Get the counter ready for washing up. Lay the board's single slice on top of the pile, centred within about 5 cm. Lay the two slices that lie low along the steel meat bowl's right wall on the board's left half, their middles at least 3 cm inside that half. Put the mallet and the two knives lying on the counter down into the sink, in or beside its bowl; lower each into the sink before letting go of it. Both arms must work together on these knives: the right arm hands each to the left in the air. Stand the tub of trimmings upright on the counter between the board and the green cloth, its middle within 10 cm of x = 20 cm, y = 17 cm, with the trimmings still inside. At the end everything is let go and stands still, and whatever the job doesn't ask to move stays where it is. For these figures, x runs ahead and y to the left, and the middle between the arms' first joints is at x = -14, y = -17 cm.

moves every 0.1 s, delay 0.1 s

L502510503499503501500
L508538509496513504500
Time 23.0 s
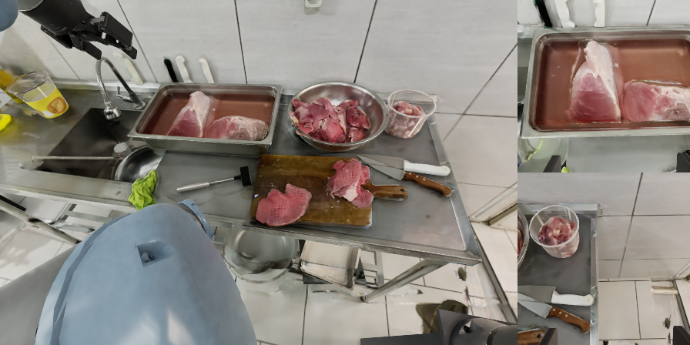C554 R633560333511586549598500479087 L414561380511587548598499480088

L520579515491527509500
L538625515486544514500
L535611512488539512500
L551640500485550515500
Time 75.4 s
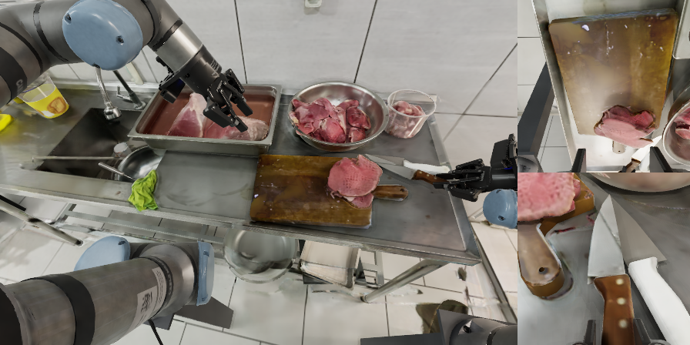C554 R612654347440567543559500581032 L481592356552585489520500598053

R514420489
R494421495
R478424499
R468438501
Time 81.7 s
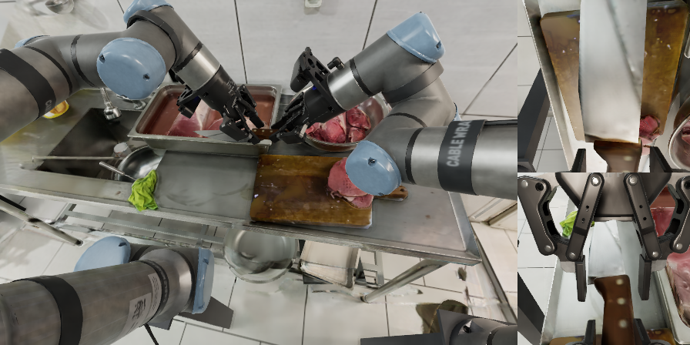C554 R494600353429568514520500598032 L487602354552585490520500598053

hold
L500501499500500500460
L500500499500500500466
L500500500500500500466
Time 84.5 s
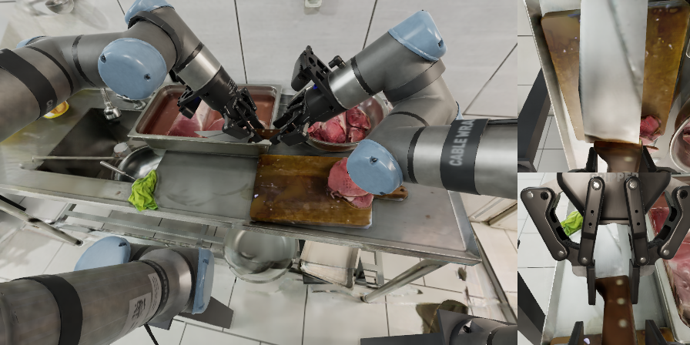C554 R495599352429569514520500598051 L487602354552585489520500598034

R518486498500500500492 L498498500
R519486498500500500492 L496497501
R519486497500500500492 L494495501
R519486497 L493494502
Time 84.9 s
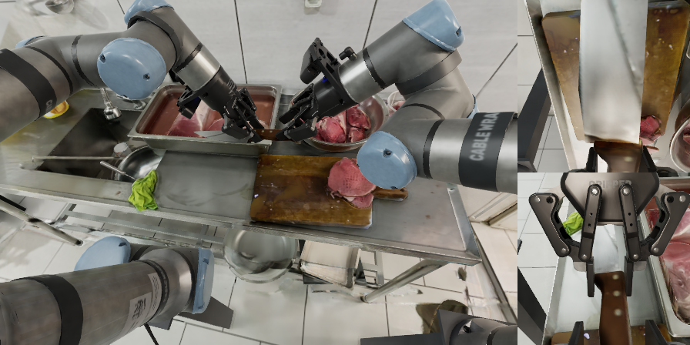C554 R499596352428568514520500598049 L487602354552585489520500598034

R518487498 L492493502
R516488498 L492493502
R515489498 L493493502
R514490498 L494494502
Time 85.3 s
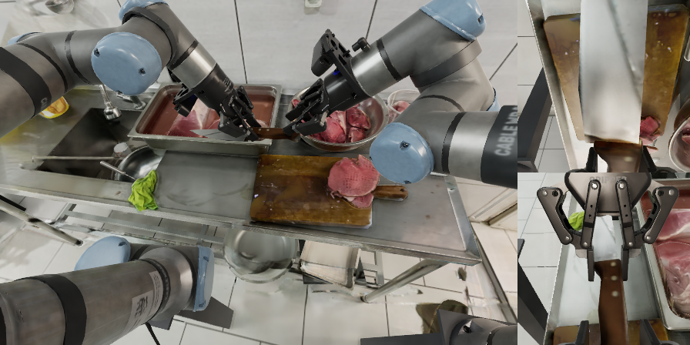C554 R503593352428568514520500598043 L485601354552585489520500598034

R512491499 L495494502
R511492499 L495495501
R509493499 L496496501
R515487498 L489490502
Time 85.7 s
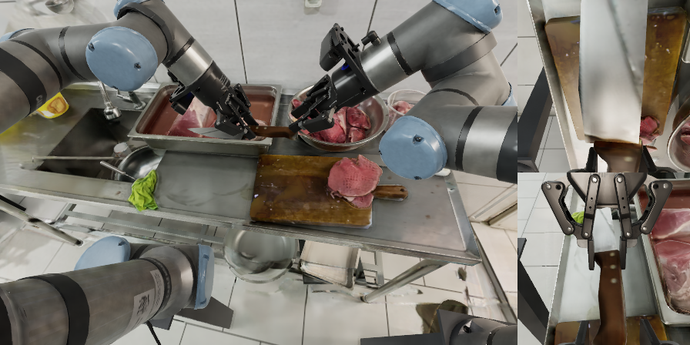C554 R506591351429568514520500598043 L484600355552585489520500598034

R522482498 L482485504
R519484498 L483486504
R515487499 L487489503
R509492499 L492493502
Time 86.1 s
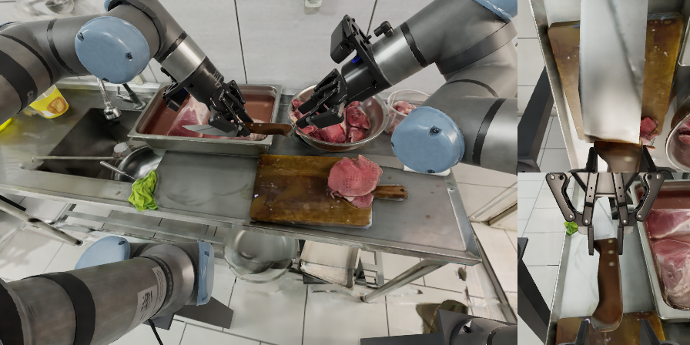C554 R510587351429568514520500598043 L481597355552585489520500598034

R505496500 L496496501
R503498500 L498497501
L499498501
hold
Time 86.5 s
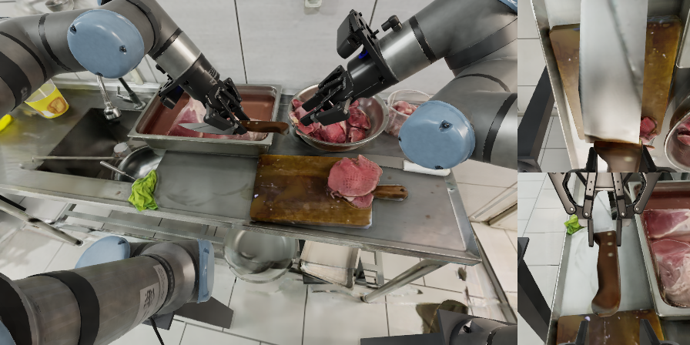C554 R512586351429568514520500598043 L479596356552585489520500598034

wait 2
L494501507
L475504528502499503490
L445509556504498506490
L405515586505497509490
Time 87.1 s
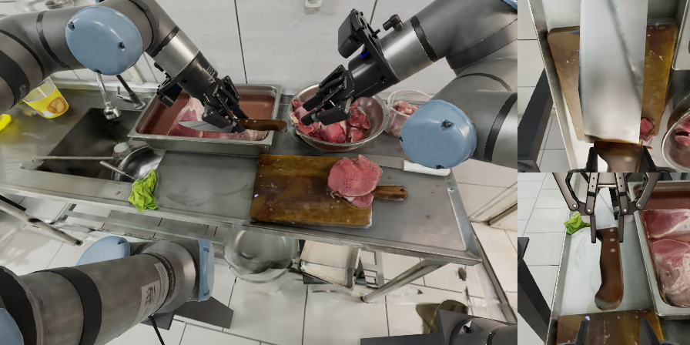C554 R512586351428568514520500598043 L477596358551585490520500598034

L414514575505497508490
L378520588504497510490
L403516565503498508490
L363523573502498510490
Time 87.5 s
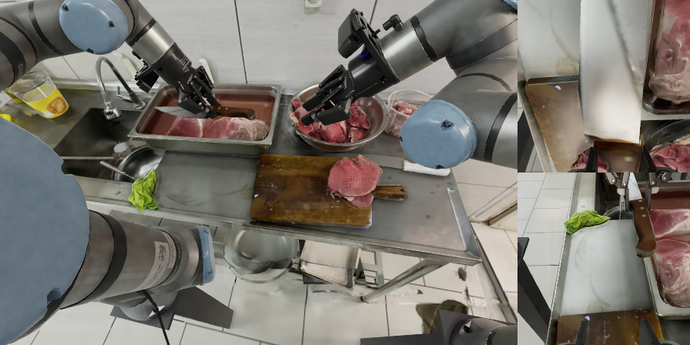C554 R512586351428568514520500598043 L456599377545589494518497598034

L391518553502498508490
L347527556501498510490
L379522539500499508490
L337530535499499509490
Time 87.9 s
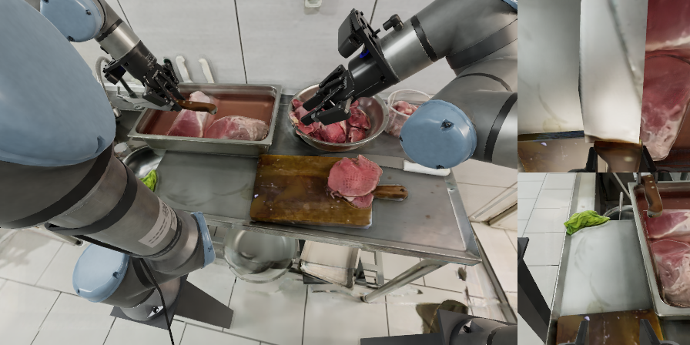C554 R512586351428568514520500598043 L426604393538592497516497599034

L372524523499499507490
L337533513497499508490
L375526505497499506490
L349533492496500506490
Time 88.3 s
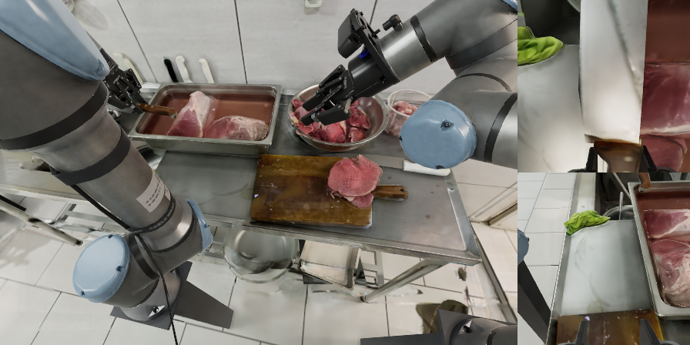C554 R512586351428568514520500598043 L392610400532595496516499599034

L386525490497500504490
L371530479496500504490
L375530472496500503490
L403524475497500502490
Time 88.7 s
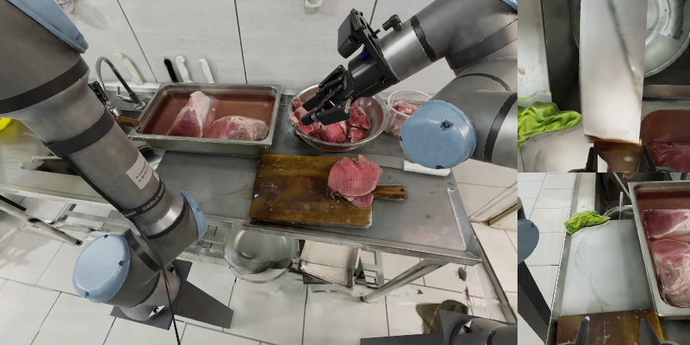C554 R512586351428568514520500598043 L360617398528596493516502599034

L422520477497500502490
L451514484
L471509490
L485505495
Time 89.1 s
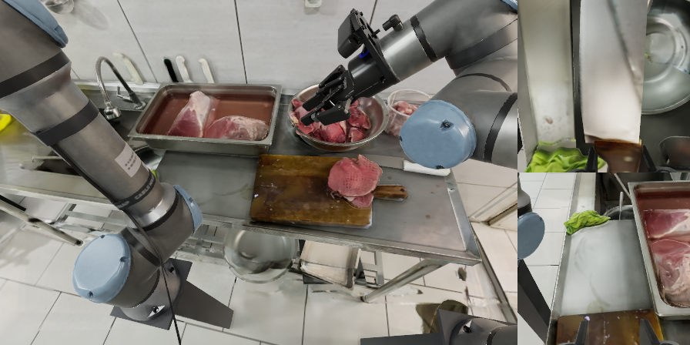C554 R512586351428568514520500598043 L340622392526596491516505599034

L493503498
L497502499
L499501500
hold
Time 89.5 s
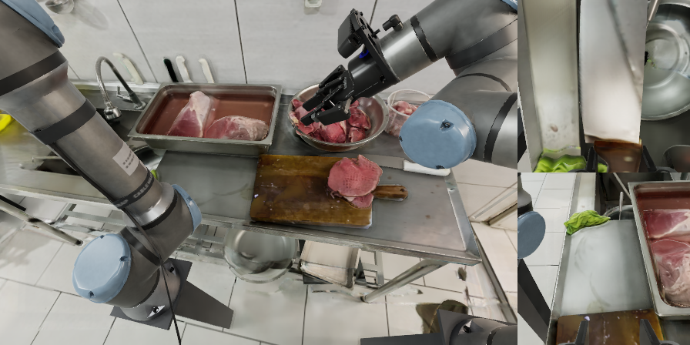C554 R512586351428568514520500598043 L337623391526596491516505599034

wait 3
L500506502
L496523507500499500490
L492549513500498501490
L490579518499497502490
L489608521498495503490
